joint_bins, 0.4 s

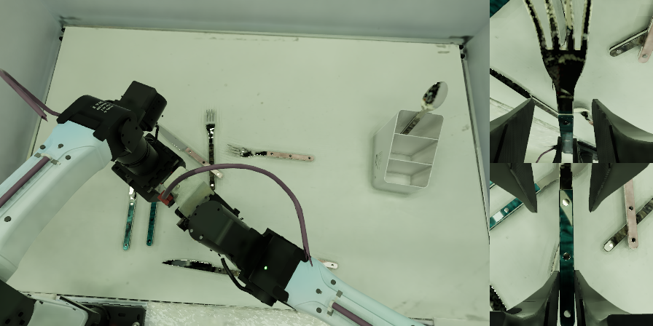R joints 61 98 63 -2 7 4, 239 96 128, 48 64 -60, 80 -60 1, 12. L joints -19 104 82 -71 5 -72, 283 160 111, -8 -8 -99, 80 -59 -2, 49. Camera 157 -4 749, 28 2 -96, 6 -100 -1

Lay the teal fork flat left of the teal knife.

128 128 128 128 128 128 0 128 129 129 128 127 127 143
